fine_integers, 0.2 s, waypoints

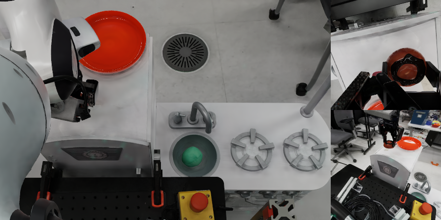R 441 61 89, 0 0 -100, 17 99 0, 60. Camera 91 -146 808, 43 1 -90, 3 -100 0
44131,6085,8875,2692,31293,-5,5993

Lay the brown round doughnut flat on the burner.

45594,163,8841,2612,31253,-36,1974
